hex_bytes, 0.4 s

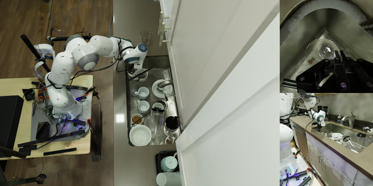R -41 1327 909, -19 97 16, 72 2 70, 6. Camera 1220, 0 89 45, 100 0 0

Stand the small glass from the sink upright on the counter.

8A184E4AE800800800FF3
